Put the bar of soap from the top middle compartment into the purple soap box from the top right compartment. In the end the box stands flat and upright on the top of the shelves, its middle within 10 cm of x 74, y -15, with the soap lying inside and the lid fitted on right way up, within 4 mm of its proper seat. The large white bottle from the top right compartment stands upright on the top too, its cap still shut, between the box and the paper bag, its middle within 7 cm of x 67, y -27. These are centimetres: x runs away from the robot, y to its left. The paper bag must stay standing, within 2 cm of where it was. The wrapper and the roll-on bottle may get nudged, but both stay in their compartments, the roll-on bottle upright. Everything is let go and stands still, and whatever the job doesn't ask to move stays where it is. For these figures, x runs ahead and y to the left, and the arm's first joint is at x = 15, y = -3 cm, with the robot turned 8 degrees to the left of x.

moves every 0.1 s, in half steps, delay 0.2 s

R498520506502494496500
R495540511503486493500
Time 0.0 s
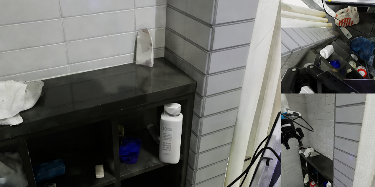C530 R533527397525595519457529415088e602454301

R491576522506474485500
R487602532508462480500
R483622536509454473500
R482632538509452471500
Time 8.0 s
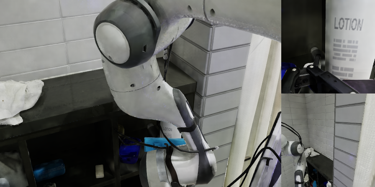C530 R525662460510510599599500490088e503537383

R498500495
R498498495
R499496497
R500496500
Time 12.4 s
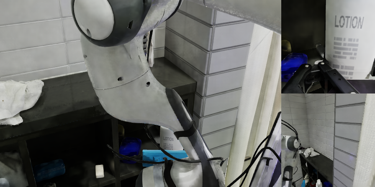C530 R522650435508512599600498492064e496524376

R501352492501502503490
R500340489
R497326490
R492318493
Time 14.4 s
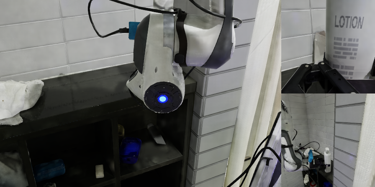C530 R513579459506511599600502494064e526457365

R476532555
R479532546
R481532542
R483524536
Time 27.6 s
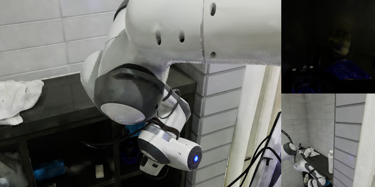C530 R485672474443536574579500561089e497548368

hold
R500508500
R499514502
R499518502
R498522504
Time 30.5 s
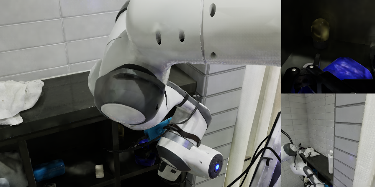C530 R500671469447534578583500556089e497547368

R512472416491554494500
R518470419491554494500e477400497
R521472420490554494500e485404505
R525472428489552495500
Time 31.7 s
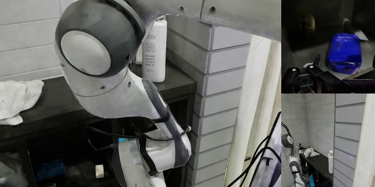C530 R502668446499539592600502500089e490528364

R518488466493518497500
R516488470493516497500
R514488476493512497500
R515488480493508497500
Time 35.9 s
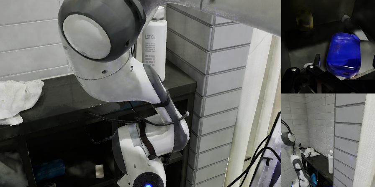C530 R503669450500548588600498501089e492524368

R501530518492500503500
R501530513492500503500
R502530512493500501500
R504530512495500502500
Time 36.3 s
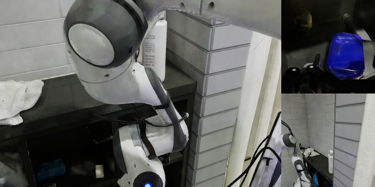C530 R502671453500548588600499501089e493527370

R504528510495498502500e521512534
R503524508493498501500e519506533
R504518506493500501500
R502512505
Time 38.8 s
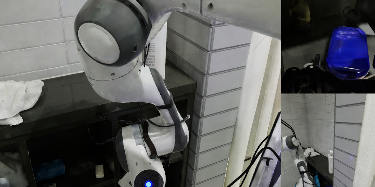C530 R503676455500551586600500501089e496529375

hold
hold
hold
hold
hold
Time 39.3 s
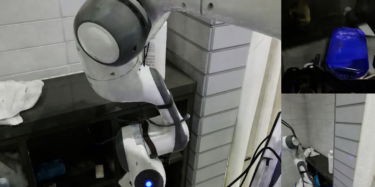C530 R503676455499551586600500501089e496529375

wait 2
R502502501502500501460
R500502500502500501460
R500502500502500501460
R500502500502500501460
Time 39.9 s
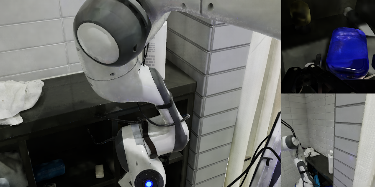C530 R503676455499551586600500501081e495529374

R500502500502500501460
R500502500502500501460
hold
hold
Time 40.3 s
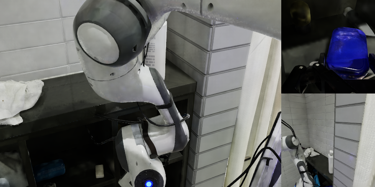C530 R503676455499551586600500501076e495529374

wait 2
R503502499502496501490
R503502499500492500490
R502502494499484502490
R500502494497476501490
R503502493497476501490
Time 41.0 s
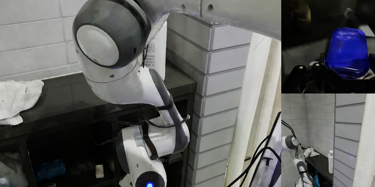C530 R503676455498550587600500503076e495530374

R503502493496478500490e503496508
R500498494496484500490e506490511
R500492496496490500490
R499482497
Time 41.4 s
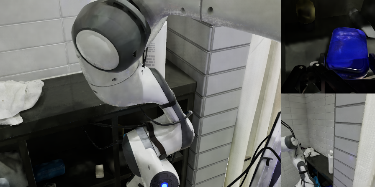C530 R503676454489550586599500513076e495530373

R498474499
R498464499
R496458500
R496458498
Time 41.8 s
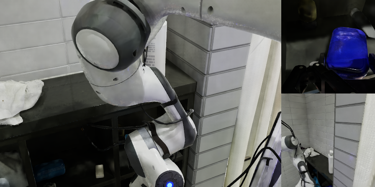C530 R504675453487550586599499515076e495529373

R494462498
R498458478
R502454458
R507430429
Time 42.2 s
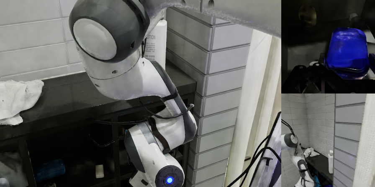C530 R504671454487550586599500515076e494526372

R509406409
R510382394e489366457
R511366388e497350454
R515356389
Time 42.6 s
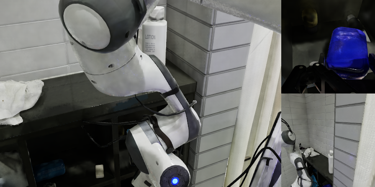C530 R505665446486550585599499516076e492519368

R511386418
R513384419
R513380421
R512366416
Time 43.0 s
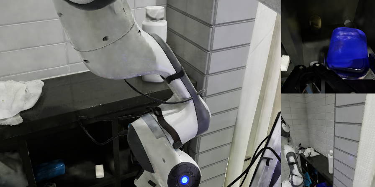C530 R507650432486551585599499517076e491503360

R505348418
R498336424500496500490
R496368447
R493362463
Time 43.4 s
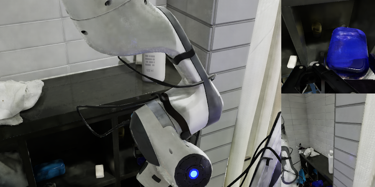C530 R508635422486551585599501516076e494488354

R493356474499494497490
R482344491499492497490
R474336500497492497490
R461364521494492498490
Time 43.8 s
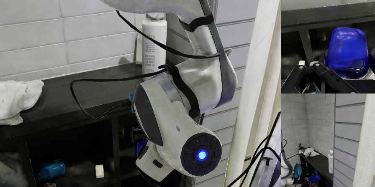C530 R507618418484549586598501518076e504469348

R454394540492492499490
R453422552492492499490
R455456568494494498490
R454480581495496496490
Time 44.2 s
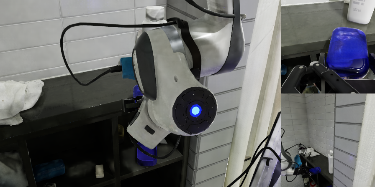C530 R501600422482548586598501520076e520454347

R450496592496496494490
R461506570494496493490
R461514575495496491490
R461520579495494491490
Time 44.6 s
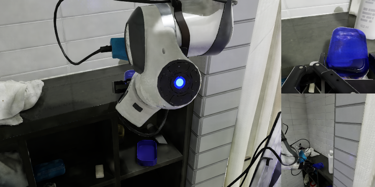C530 R495595431481548585598503520076e524451349

R456520588495494491490e470534548
R466518573496494494490e478528543
R470524568496496494490
R473530556494496493490
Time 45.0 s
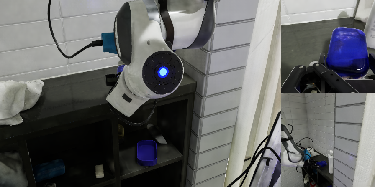C530 R490595441481548585598503520076e521455352

R472530547494494493490
R474536537494494493490
R480540529493494495490
R485540522493496495490
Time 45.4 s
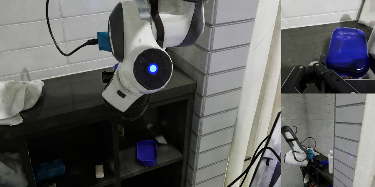C530 R488598448482548586598502520076e517459356

R489532517494496498490
R490530515494496498490
R490526513494496500490
R490526513496496500490
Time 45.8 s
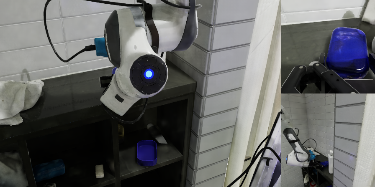C530 R486602449482549585598500521076e514462358

R493526512
R493526512
R493520512
R490512513
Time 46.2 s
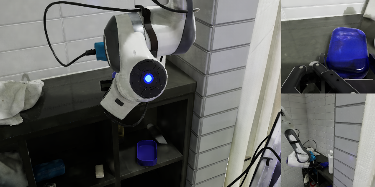C530 R486605449482550585598500521076e512464359

R490506513
R490502513
R492502514
R492504514
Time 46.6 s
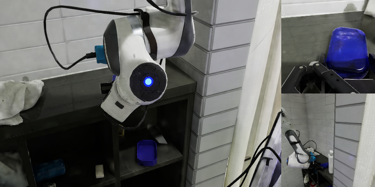C530 R486607449482550585598500521076e511466359

R495502513
R497504507
R497504503
R497504497
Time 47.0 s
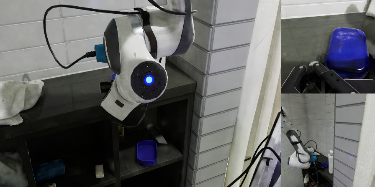C530 R486607451481550584597500522076e511466361

R498504495
R500504496
R500504496
R500504496
R500504496
R500504496
R500502496
R500502496498500499514
R500502496498500499514
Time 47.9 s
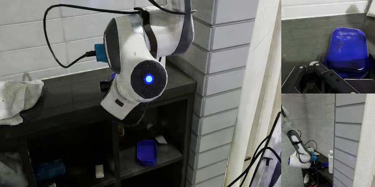C530 R485607452480550584597501522075e511466361

R502502496498500499514
R500500500500500500507
R500494506
R500492506
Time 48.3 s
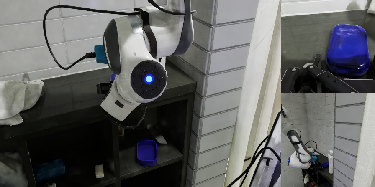C530 R485608450480551583597500523088e511466361

R500492506
R500492504
R503494503
R503494503
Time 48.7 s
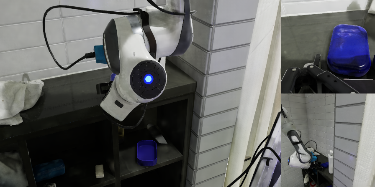C530 R485608451480551584597500523088e511466361

R504494502
R501474487
R500454472
R500438431500504500500
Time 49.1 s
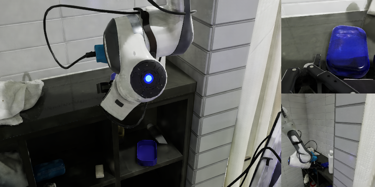C530 R485607451481551584597500522088e511466361

R504426389498506499500
R506440351497510497500
R506456330495512496500
R500502340498514495500
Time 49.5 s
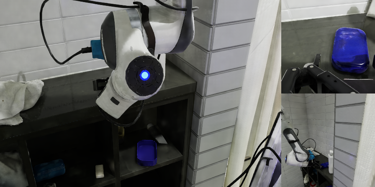C530 R483602444481551584598502521088e514461356

R493542361498514495500
R487588404500514494500
R480622442501516492500
R474648472500516494500
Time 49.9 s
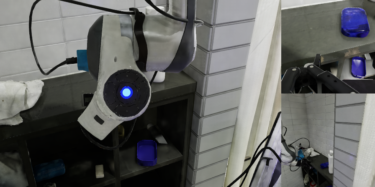C530 R480603421486554583599503514088e515457347

R465668486500516496500e381646523
R459678490502516496500
R459682490499518497500
R459682490499518497500
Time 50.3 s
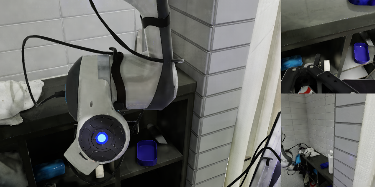C530 R476620414492556583600501509088e503470346

R459680490499516497500
R459678494498516499500
R460676497498516499500
R467654508499516497500
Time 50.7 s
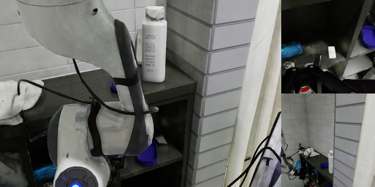C530 R470643411497557582600501503088e491491348

R474632517499514497500
R484590517500512496500
R494554515500508496500
R499528508500506494500
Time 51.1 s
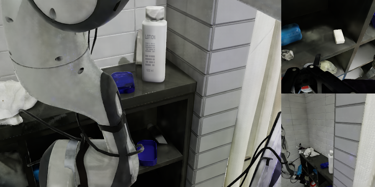C530 R464663411501557582600502497088e486510350

R503512503500506494500
R504506500500506494500
R507506499499504493500
R507506499499504493500
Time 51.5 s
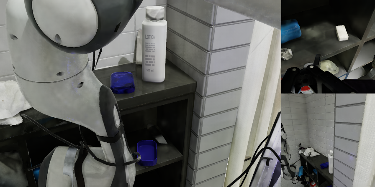C530 R463668413502557582600503496088e486516352

R506506500
R506504502
hold
hold
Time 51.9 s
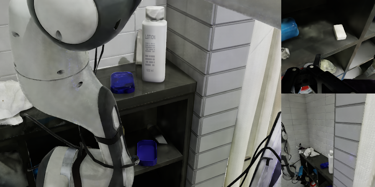C530 R464668413505558582600500494088e486516353

hold
hold
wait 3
R502504522508494501460
R505508547516490502460
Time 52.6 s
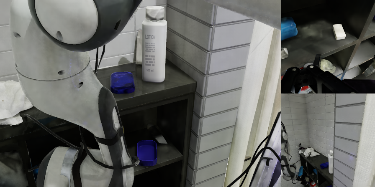C530 R464669413506558581600499494088e486517354

R507516574525486502460
R506524591529482503470
R501526578526482504480
R494530569521482506490
